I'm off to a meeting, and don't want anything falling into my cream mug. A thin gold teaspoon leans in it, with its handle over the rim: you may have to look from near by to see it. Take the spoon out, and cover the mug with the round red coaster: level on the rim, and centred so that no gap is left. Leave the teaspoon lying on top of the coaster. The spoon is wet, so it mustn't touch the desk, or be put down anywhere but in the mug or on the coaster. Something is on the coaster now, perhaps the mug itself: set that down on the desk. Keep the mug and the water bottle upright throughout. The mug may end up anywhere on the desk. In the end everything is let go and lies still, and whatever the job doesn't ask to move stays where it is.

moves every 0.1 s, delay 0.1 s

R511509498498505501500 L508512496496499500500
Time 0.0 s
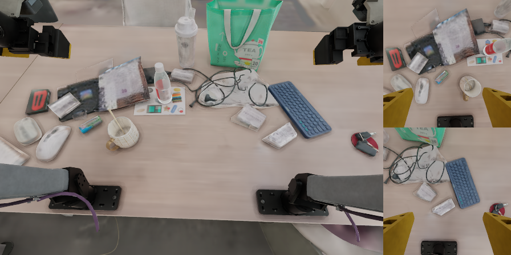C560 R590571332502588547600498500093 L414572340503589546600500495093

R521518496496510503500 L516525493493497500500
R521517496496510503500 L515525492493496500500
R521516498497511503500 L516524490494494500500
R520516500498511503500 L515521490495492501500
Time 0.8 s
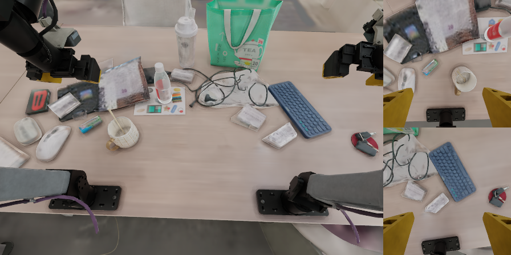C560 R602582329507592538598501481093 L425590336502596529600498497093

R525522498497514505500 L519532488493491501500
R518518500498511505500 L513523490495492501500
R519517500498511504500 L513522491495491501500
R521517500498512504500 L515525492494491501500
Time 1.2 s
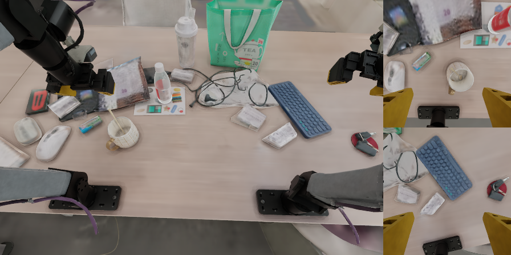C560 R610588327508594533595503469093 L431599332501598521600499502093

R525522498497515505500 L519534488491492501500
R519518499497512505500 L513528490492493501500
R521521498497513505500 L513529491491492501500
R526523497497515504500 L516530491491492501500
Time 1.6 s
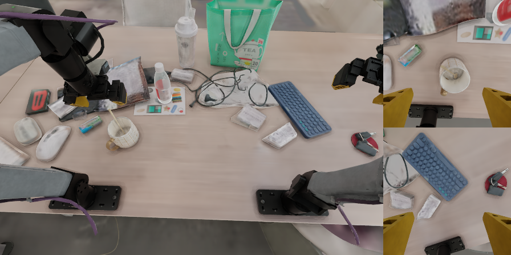C560 R617593326509596528590505457093 L436607329500599513600499506093

R526524495496515504500 L517530490491493501500
R529526495495516505500 L510521492493494501500
R531527495495517505500 L504510495496494501500
R529525495495516504500 L501503496498496500500
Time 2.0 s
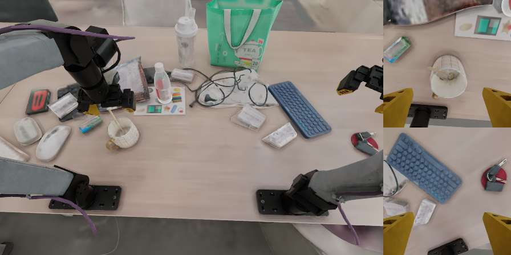C560 R625601325508597523583507445093 L441615328499600506599500510093

R529526495495517504500 L500503495497497501500
R530526494494518504500 L500503494497498501500
R528524493494517503500 L500503493497499501500
R532525492494517503500 L499503494497499501500
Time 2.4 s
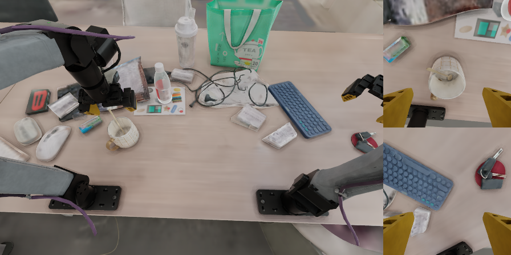C560 R634610323505598517573508432093 L441615328499600507599500513093

R534523493494518502500 L499503495
R532518495495517502500 L499502496
R534518496494517501500 L499501497
R532516496495516501500 L499501497
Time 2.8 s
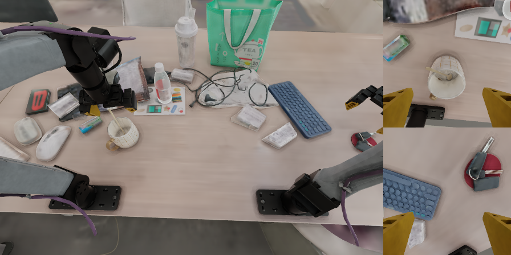C560 R642619320502600509561506421093 L441616328499600506599500514093

R531516495495516501500 L499500497
R523512494495513501500 L499500497
R519509494496511501500 L499500497
R517506496496510500500 L499500498
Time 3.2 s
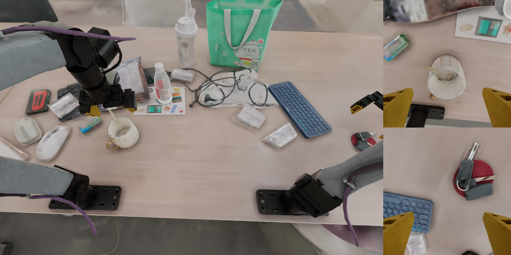C560 R650625320501600505550504414093 L441616328499600506599500514093

R516506495496509501500
R515506495496508501500
R512506494496507501500
R510505494496507501500
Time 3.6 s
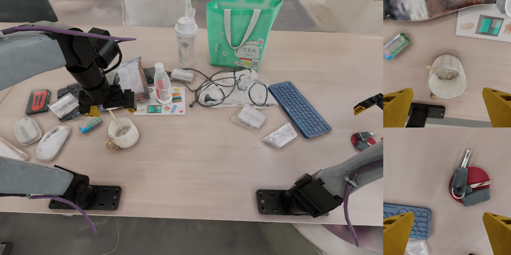C560 R654627319501600504545503411093 L441616327499600505599501514093

R510504494496507501500
R510505494496507501500
R509504494496506501500
R506502494496505501500
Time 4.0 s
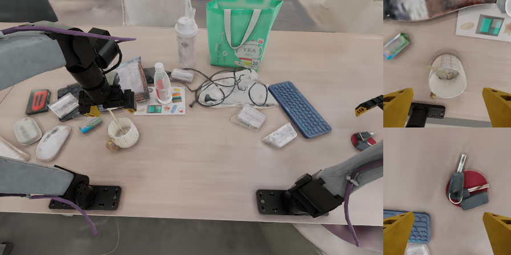C560 R656629319500600503541503409093 L441616327499600505599501514093

R504501494497504501500
R503500494497503501500
R502500494497503501500
R502500495497503501500
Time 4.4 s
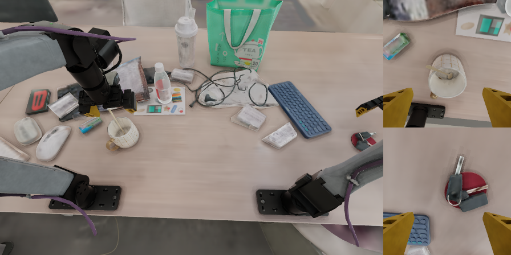C560 R657630319500600502539502408093 L441616327499600505599501514093

R501500495497502502500
R499500495497501502500
R496500495497501502500
R495500495
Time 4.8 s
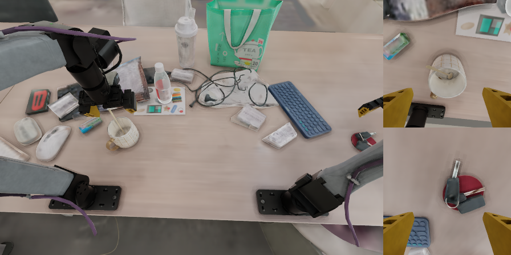C560 R659629319501600502537501407093 L441616327499600505599501514093

R496500497
R497500499
hold
hold
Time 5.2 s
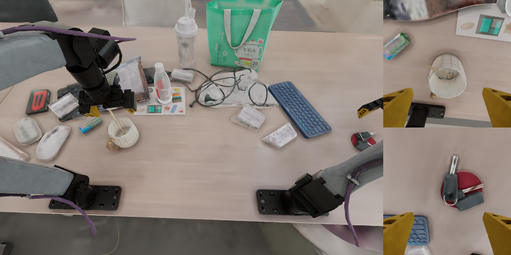C560 R658630317499600499537500407093 L441616327499600505599501514093

hold
hold
R505506502501500500480 L499511501
R511512503501501500480 L499522501
R516517504501502500469 L499532502
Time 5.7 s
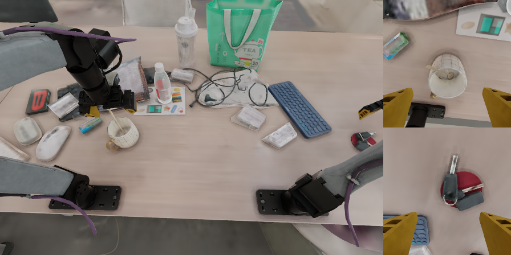C560 R658630317499600499537499407079 L441617326498600504599501514093

R521519505501502499479 L501533507
R519512505502502498490 L502523511505500498500
R518511506503501497491 L504518510506500498500
R517511507504501496491 L504515508506501498500
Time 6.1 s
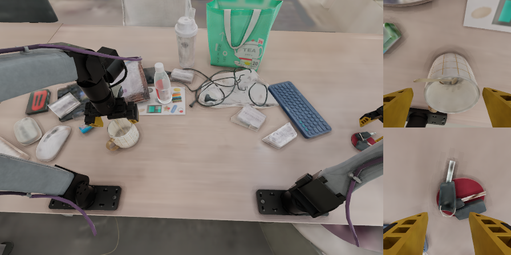C560 R660636317495600497535499406051 L440627324497600500599503514093

R517513507504501496495 L504516505505501498500
R515511507503501496500 L503511505505500498500
R512511507503501496500 L504505503505500498500
R511510507503500496500 L505501501504500499500
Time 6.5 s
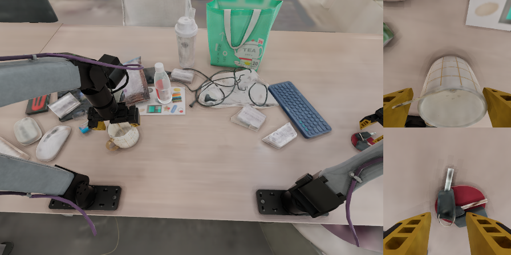C560 R662639317496600497534499406044 L440632324497600501599502513093

R510511506503500496500 L505500498504500499500
R508514505503500497500 L504498497505500498500
R506516503502500498500 L503497496505499498500
R504516502 L503495499506498498500
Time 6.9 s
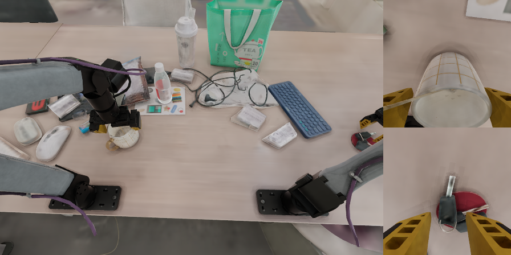C560 R663639318498600498534499406044 L441633322497600500599503512093

R504514502 L504495502505498498500
R504511502 L503496503505498498500
R504509502 L502496504505498499500
R503507501 L502496504505499499500
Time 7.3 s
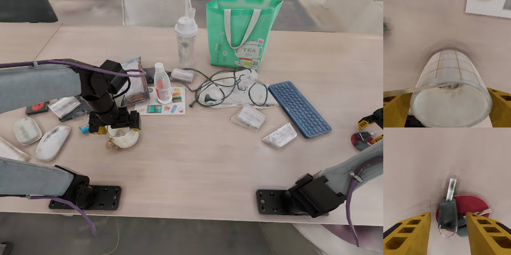C560 R664641318498600498534499406044 L441633320497600501599502512093

R503507501 L503496505505499498500
R502507501 L502496505504499499500
R502506501 L501498504503499499500
R502506501 L500499502
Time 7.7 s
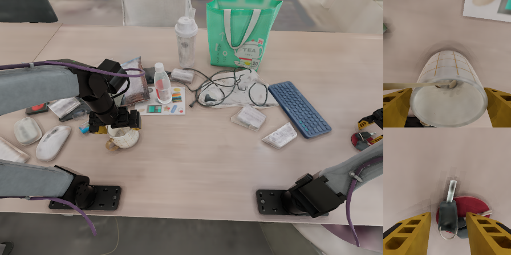C560 R664642318499600499534499406044 L441632321499600504599501513093

R502506500501500499460
R501505500501500500460
R501503500501500500475
R501503499500500500475
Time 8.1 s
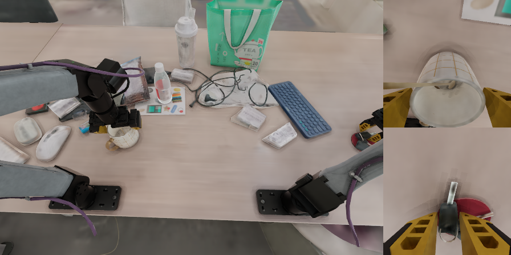C560 R664642319499600499534500406026 L441632321499600505599500513093

R500503499500500500475
R500503499
R500503499
R500503499
R500503499
R500503499
R500503499
R500503499
R500503499
R500503499
R500503499
R500503499
R500503499
R500503499
R500503499 L500500500500500500477
R500503499 L500500500500500500477
R500503499 L501500500500500500487
R500503499 L501500500500500500487
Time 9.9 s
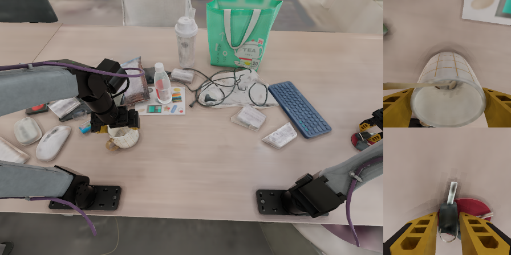C560 R664642319499600499534500406026 L441632321499600505599500513084

R500503499 L500500500500500500487
R500503499
R500503499
R500489499 L500486500
R500475499 L500472500
R491465496 L515472500
R481455492 L530473502
R468456488 L543482503502502499490
R458457484 L546489502500502499490
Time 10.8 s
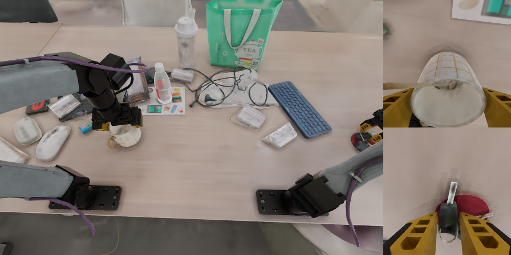C560 R662641317498600499534499406026 L447627321499600506599501510084

R457464484 L541494503499501500490
R458473487 L542494504499501500490
R458480489502499498490 L544493505500501500490
R460482491503499497490 L546493505501502500490
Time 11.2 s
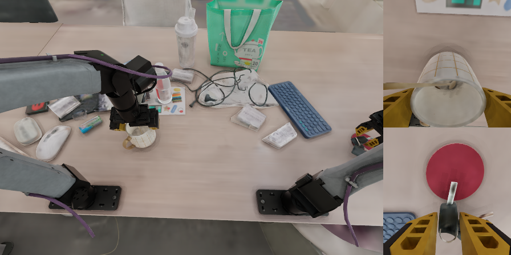C560 R651635311496600497533499406026 L458627320499600504600501505084

R464482493504499495490 L546493504501502500490
R466482495505499494490 L546494504501502500490
R468484495505499494490 L545494505501502500490
R477491498504500495490 L542495505500502500490
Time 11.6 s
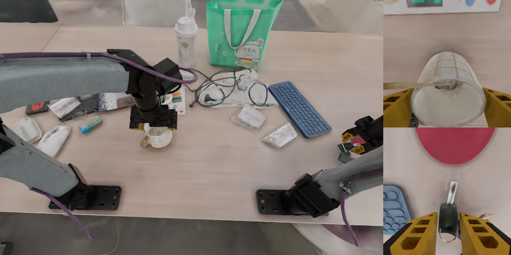C560 R635636304495600496535498406026 L475627320499600505600501498084

R487497502504500495490 L537496504500502500490
R494500505504500495490 L531497503500502501490
R496499506504500495490 L526497501500502501490
R500497507505500495490 L518501501
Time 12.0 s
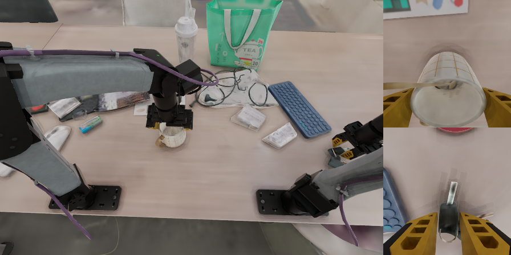C560 R629639302495600496535498406026 L485627320500600505600500495084

R502496508505500495490 L511503502
R503496509505500495490 L507505503
R503496509504500495490 L508506503
R503495508504500496490 L508506503
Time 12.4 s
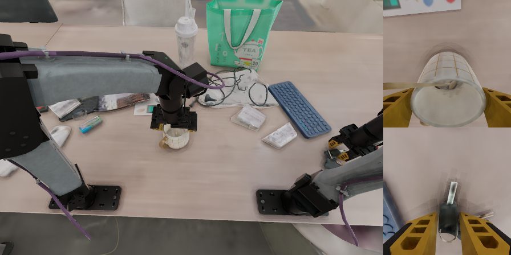C560 R628642302496600497534498406026 L488629320499600504600501494084

R502496508503500497490 L508507504
R501497507503499497490 L507509503
R501498507502499498490 L506511503
R500498506 L505510502
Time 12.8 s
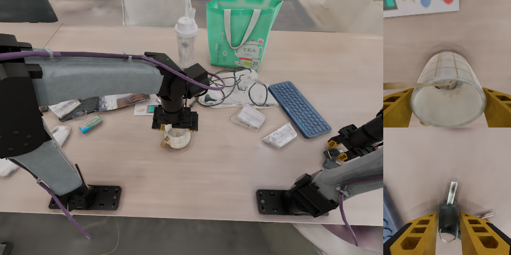C560 R628643302497600498534499406026 L489630320500600505600500494084

R500498506 L504508501
R500498506 L503506501
R500498506 L503505500
R500498506 L503506500
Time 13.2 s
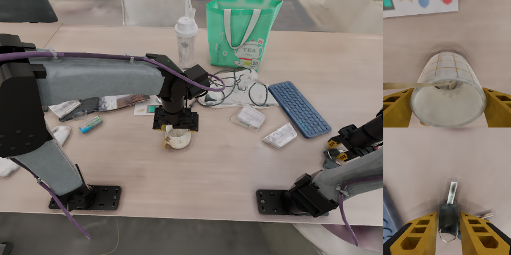C560 R628643302497600498534499406026 L490631320500600505600500494084

R500498506 L503505500
R500498506 L503505500
R500498506 L502502501
R500498505
R500498505
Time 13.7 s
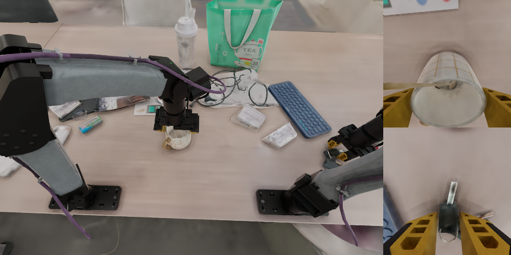C560 R629643302498600498534499406026 L490632320499600505600501494084

R500498505
R500498505
R499498504
R499498504
R499498503
R499498503
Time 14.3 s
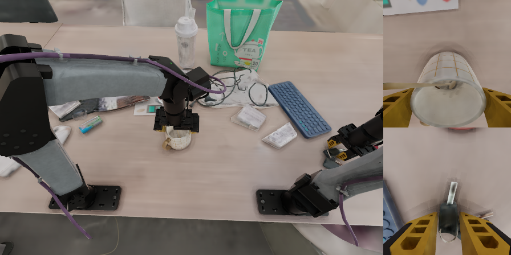C560 R629643303498600498535499406026 L490632320499600505600501494084

R499498502
R499498501
R499498501
R499498500
R499498500
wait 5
R501498500
R501498500501501499519 L500500500500500500514
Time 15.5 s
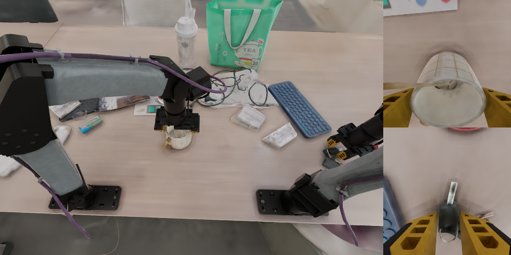C560 R629643303499600499535499406026 L490632320499600505600501494084

R501498500501501499519 L500500500500500500510
R501498500501500499516 L500500500500500500508
R502498501
R502499501 L500498499
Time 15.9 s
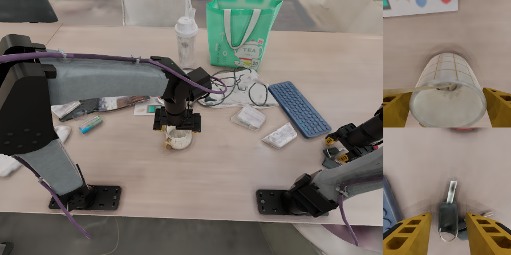C560 R628643303499600499535499406043 L490633321499600505600502494092

L500498499
L500489499
L500480499
R501490500 L499469498
R501481500 L495462495
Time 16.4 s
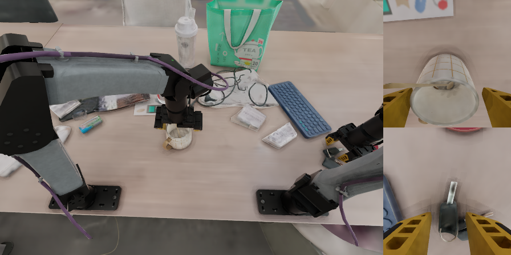C560 R629643303500600499535500406043 L492631322500600506600501494092

R501470500 L492460494
R499462500 L490460494
R511473501498495502540 L487469494500497502500
R521487502497491503540 L485476496503494503500
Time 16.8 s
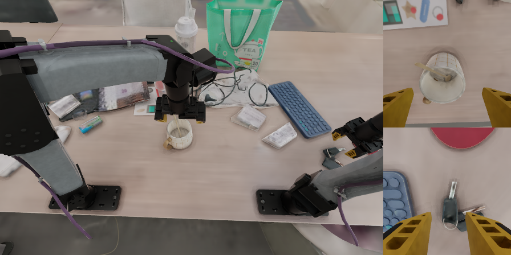C560 R631635305504600503535501406054 L494620323501600507600499494092

R530501504496486504529 L484483497506490504489
R535510504495484505510 L486484500509488503489
R534512504495483505505 L488485501511488502494
R536510505496482504500 L488486502512487502492
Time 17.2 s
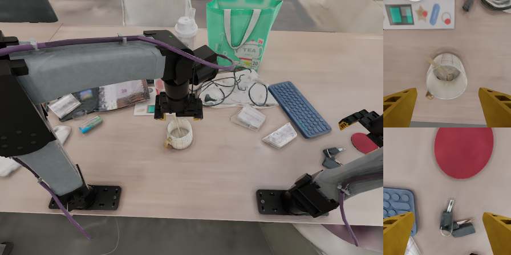C560 R642633308504600503544501410092 L492617323497599512600503502082

R536509506496481504500 L487488504512486502492
R533510505496482504500 L487491504511487502500
R522510501496486505500 L488494503509490502500
R516510499496488505500 L488494502508490501493
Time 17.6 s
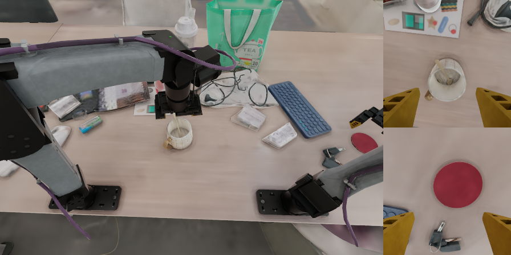C560 R655634312506600503557500418092 L491615325493597522599504514074

R513509498496489505500 L489495502508491501493
R513510499496490505500 L489495502508492501500
R511511498496491506500 L489495502508493501500
R508511497496493506500 L490495501507494501500
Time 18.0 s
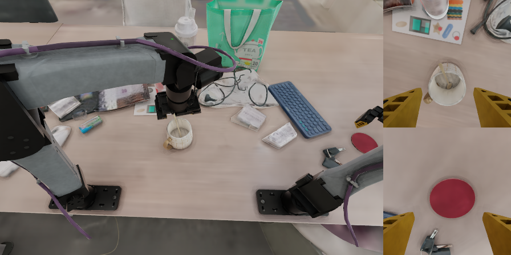C560 R661634314506600504565499424092 L490614326490596527598504522068

R506511497496494506500 L490495500506494501500
R505511496496495506500 L490495500505495501500
R502510496497496505500 L489495502508492501492
R500511495497497505500 L488494504511489502492
